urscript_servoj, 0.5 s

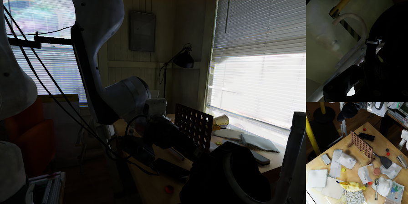R joints -23 6 35 -154 -90 92 113, 410 -175 245, 23 -97 -10, 65 23 -72, 16. Camera 182 -374 431, 43 88 -22, 90 -43 2
servoj([-0.3939, 0.1016, 0.6078, -2.6848, -1.5727, 1.6082, 1.9667])
rq_move(210)

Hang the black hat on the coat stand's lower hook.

servoj([-0.3939, 0.0921, 0.6091, -2.6954, -1.5763, 1.6125, 1.9690])
rq_move(167)
